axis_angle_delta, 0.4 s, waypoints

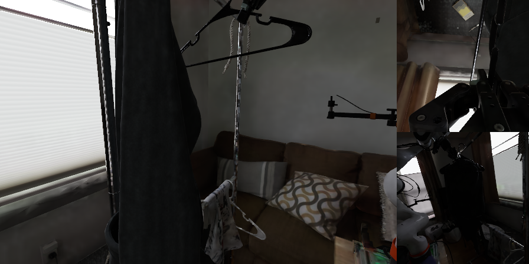R 425 77 1041, 51 0 -86, -6 100 -4, 7. Camera 192 588 838, 59 -79 -19, -80 -60 0

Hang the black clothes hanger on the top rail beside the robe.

position: 3.2 0.4 8.4; rotation: 0.34 -0.92 0.17 7.7; gripper: 0.0
